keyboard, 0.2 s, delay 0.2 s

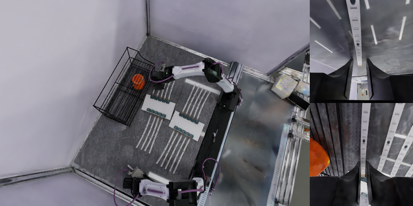R 10 1117 477, -25 93 27, 91 32 -27, 8. L -12 1130 -179, 15 98 -12, 66 -1 75, 25. Camera 1142, 1 95 31, 100 -1 0

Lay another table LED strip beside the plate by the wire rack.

R> x8
